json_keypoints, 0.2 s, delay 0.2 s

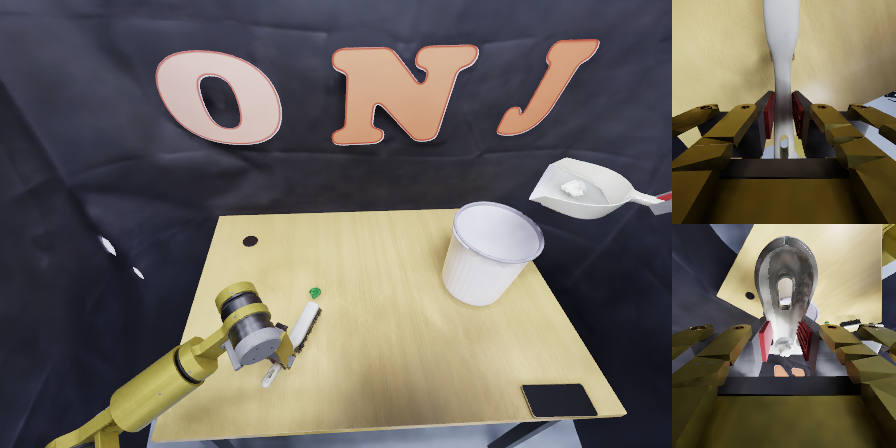R 567 -688 474, 37 48 -80, -77 64 3, 25. L 375 129 140, 13 -6 -99, -40 -92 0, 18. Base. Camera 58 -1 912, 71 0 -70, 0 -100 0
{"right": {"points": [523.0, -746.0, 570.1, 584.1, -702.9, 473.6, 549.5, -674.1, 475.0]}, "left": {"points": [359.2, 135.9, 259.0, 367.5, 111.4, 140.3, 382.8, 146.3, 140.2]}, "base": [0.0, 0.0, 0.000]}

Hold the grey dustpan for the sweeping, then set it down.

{"right": {"points": [523.1, -745.8, 570.4, 574.7, -694.7, 474.3, 559.3, -681.9, 474.9]}, "left": {"points": [359.0, 136.1, 258.9, 371.1, 119.8, 140.2, 379.2, 138.1, 140.2]}, "base": [19.4, -3.4, 0.000]}
